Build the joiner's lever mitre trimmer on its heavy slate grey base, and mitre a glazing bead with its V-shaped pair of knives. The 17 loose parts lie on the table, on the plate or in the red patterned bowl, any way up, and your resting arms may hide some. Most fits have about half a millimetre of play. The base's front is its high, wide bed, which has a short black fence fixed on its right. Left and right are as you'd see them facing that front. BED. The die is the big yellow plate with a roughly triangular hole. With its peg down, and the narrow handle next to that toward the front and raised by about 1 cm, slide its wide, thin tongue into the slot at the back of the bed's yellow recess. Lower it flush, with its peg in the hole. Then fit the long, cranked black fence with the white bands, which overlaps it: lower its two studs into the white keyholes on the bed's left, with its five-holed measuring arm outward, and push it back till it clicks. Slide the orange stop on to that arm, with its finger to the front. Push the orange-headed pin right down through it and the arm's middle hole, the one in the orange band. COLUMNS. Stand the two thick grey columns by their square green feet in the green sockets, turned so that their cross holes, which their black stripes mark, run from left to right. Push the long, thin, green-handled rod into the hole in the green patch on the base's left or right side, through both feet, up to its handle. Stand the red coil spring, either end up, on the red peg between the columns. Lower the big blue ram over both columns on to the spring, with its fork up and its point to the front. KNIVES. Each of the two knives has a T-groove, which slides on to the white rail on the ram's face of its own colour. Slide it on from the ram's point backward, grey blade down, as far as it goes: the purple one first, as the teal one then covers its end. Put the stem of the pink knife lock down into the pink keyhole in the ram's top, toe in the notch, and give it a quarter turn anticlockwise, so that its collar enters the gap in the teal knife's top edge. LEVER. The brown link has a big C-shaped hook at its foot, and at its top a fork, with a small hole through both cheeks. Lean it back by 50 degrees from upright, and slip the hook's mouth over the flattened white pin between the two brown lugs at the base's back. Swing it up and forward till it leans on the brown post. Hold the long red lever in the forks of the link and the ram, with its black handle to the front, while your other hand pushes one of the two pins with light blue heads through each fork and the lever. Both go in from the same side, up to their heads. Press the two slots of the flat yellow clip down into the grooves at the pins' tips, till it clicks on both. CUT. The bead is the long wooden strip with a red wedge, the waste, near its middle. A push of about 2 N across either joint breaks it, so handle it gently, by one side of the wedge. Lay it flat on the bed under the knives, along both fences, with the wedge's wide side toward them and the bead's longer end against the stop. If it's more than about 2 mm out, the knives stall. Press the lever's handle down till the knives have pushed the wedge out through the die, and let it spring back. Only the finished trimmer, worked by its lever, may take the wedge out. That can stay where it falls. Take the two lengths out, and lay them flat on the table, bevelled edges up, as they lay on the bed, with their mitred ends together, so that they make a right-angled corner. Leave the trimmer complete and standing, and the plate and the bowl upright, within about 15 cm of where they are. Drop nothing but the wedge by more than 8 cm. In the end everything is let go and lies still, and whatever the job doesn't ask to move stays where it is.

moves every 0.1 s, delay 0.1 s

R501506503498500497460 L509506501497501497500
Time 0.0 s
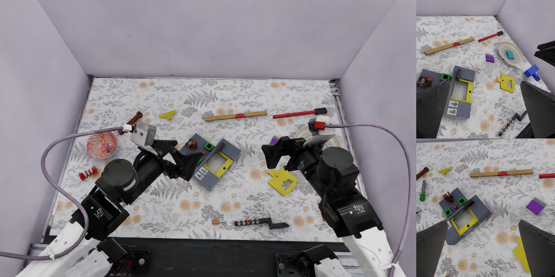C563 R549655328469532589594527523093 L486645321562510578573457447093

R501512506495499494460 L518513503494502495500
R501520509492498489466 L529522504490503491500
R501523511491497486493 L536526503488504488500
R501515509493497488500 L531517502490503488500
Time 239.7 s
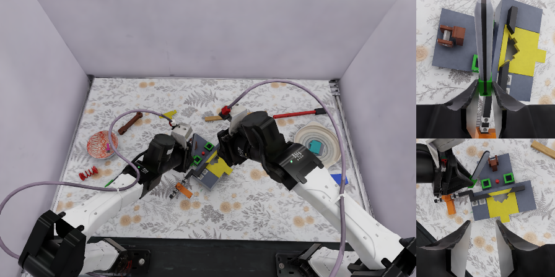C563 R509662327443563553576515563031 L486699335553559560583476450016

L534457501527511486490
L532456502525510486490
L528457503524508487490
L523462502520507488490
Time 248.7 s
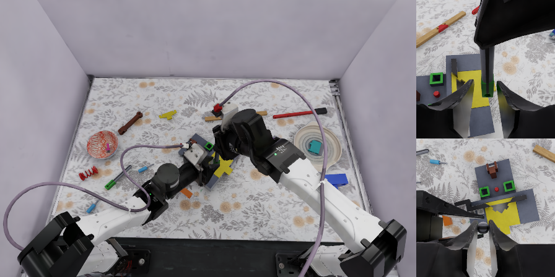C563 R505669333443563553576516563014 L506685327577515563564485425030

R499498501
R499498501
R499498501
R500498502
R500499502
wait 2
L496499497
L493498495
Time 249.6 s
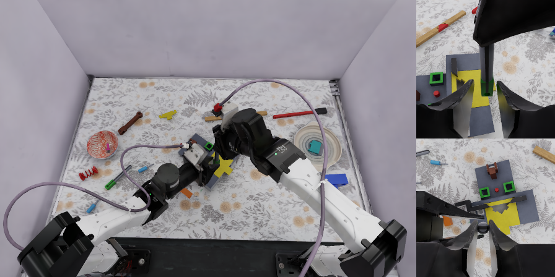C563 R505669333443562553576516563014 L506686327576516563564485425030

L487497490
L483499486
L480503484
L480504485499499502500
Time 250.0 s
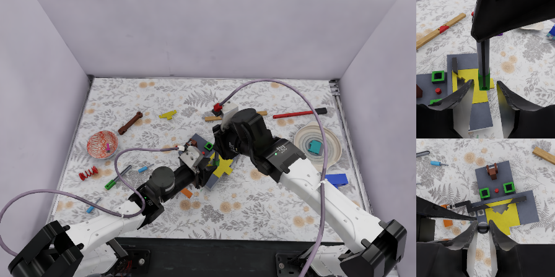C563 R505668333443562554576516563014 L503683324577514563564485425030

L485506488499499503500
L489509490499500504500
R491502504503497500490 L493512495500498506500
R482505509505494499490 L495514497501498507500
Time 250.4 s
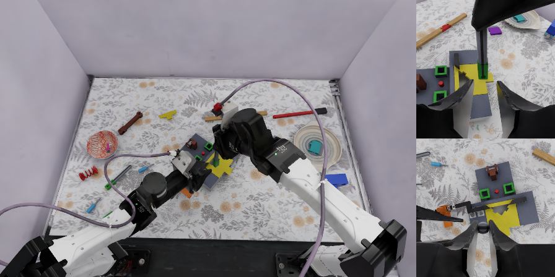C563 R504668333442561554576516563014 L499681320576513563564486425030

R472512515509492499490 L497515498504496510500
R464521518511490499490 L497515499506495511500
R463525516511489499490 L497517500508493514500
R467527514511490499490 L495518502509491517500
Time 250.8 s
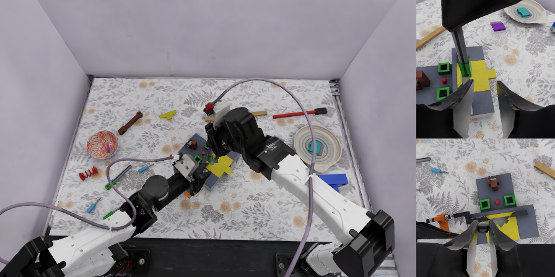C563 R498671338439558555572511568014 L499683319574515565567492426030

R475530510510492499490 L493521502511489520500
R479533506509492498490 L491525502513488523500
R483532503507493498490 L487527501514486525500
R484528503506494498490 L484527500515486526500
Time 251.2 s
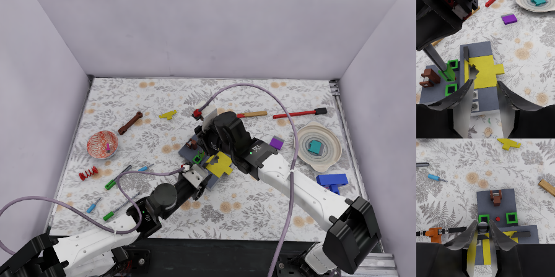C563 R491677341435553555567505574014 L500687318568519571571511430030

R487526502505495499490 L482522499516486525500
R490526500505496499490 L481519499516486524500
R493526498503496498490 L480517498516486523500
R495526497502497498490 L479516497515486522500
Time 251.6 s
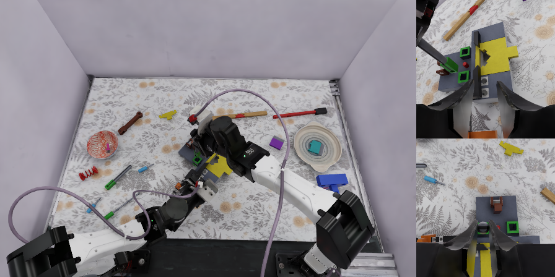C563 R488682343433549556565502576014 L497694315557522579571536439030

R496524497501498498490 L479514496514487520500
R497523496500498498490 L479511497512488517500
R498521495499498497490 L482507499510491512500
R498521496499498497490 L484505499508492510500
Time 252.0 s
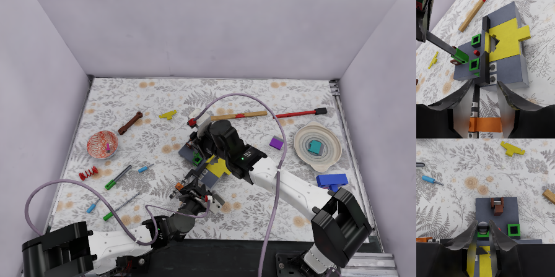C563 R487685343433548556564501577014 L494698313546522586567555450030

R499521495499498497490 L486505498507493509500
R500522495499498497490 L489506497506494509500
R500522494498498496490 L488508496505495509500
R500519494498498496490 L487508496505495509500
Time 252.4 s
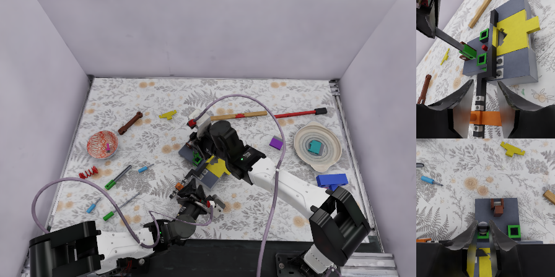C563 R487686344432547556564500577014 L491699313541519589565563457030

R500517495499498496490 L488508496504495508500
R500516495499498497490 L489508496504495508500
R500516494499498497490 L491506498503496506500
R500516495498499497490 L492505499502497504500
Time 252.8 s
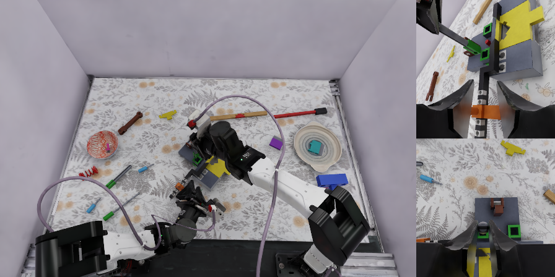C563 R487687344433548556564500577014 L490700311538518591562568461030

R500512496498499497490 L493504500502497503500
R499505498 L494505499501498503500
R501504499 L494506499501498503500
R501503499 L495505499500499503500
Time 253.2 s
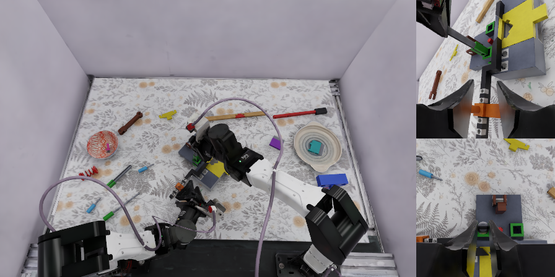C563 R486689343433549555563499578014 L489700311536517592562569463030

R501504499 L497503500
R501503499
R501503499
R501503499
R501503499
R501503499
R501503499
R501503499
R501503499
R501503499
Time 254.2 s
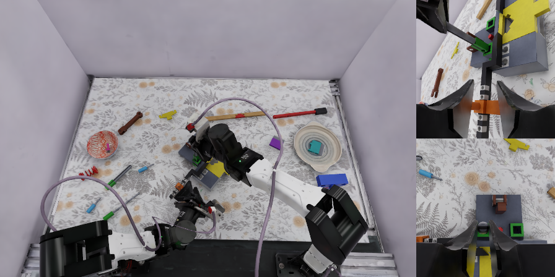C563 R486689343433549555563499578014 L488701311535518592560571463030

R501503499
R501503499
R501503499
R501503499
R501503499
R501502499
R501502499
R501503499
R501502499
R501501499
R502500498500501500490
R502499498
R502498498
R502497497
R502496496
R502496496
R502497497
R502496497
R502497497
R502497497
R502497497
R502497497
R502497497
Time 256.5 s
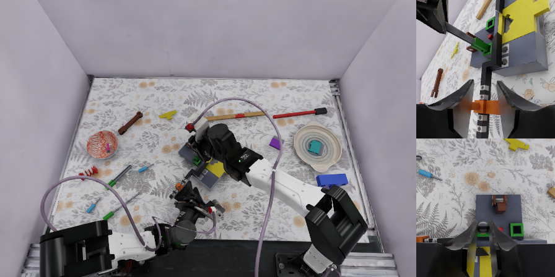C563 R486689342433550555563499577014 L488701311535518592560571463030

R502497498
R500494500
R501494500
R501494500
R500494501
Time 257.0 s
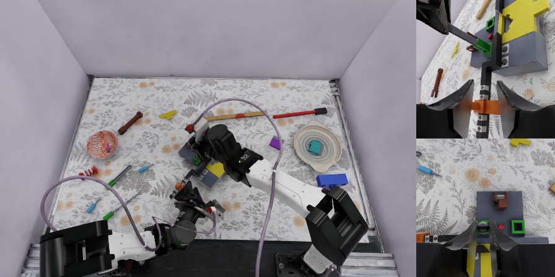C563 R487690341434551555563499578014 L488701311535518592560571463031

R499494501
R499495502
R499495502
R499495502
R499495502
R499495502
R499496502
R499496502
R499496503
R499496503
R499496502
R499496502
R499496503
R499495504
R499495504501500500490
R499494504
R498494503
R498494503
R498494503
R498494503
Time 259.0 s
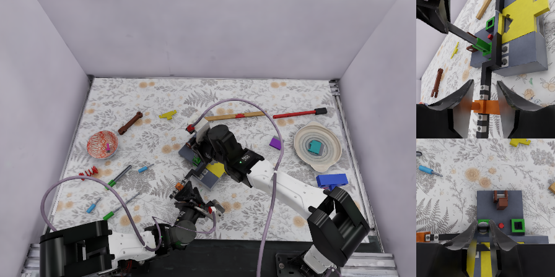C563 R487690341434551555563499577014 L488701311535518592560571463031

R498494503
R498495503
R498496503
R499499502
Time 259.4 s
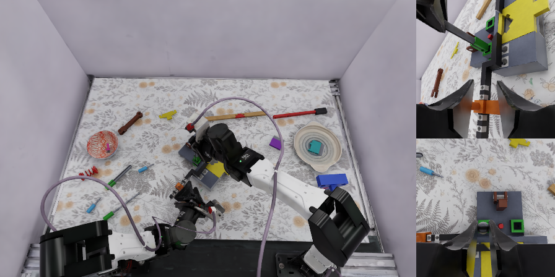C563 R487689341434551555563499577014 L488701311535518592560571463031

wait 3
R500500501500500499490
R501500502499501499490
R501500502
R501502501
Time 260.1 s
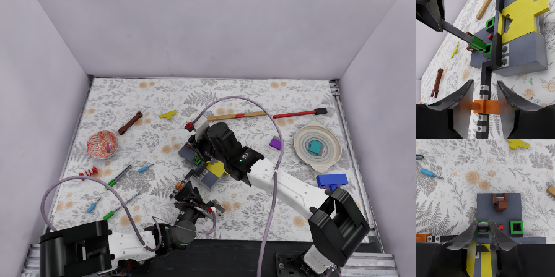C563 R486687342434551555563499577014 L488701311535518592560571463031

R502505500
R502507500
R502506500
R501505501
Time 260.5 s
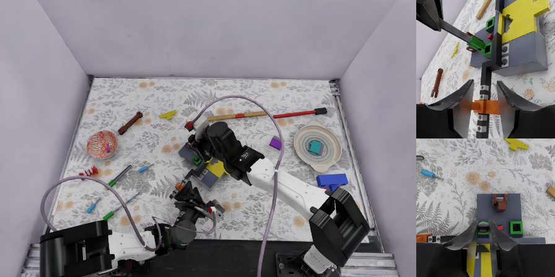C563 R486687342434551555563499577014 L488701311535518592560571463031

R501505501
R500506501
R500506501
R500506501
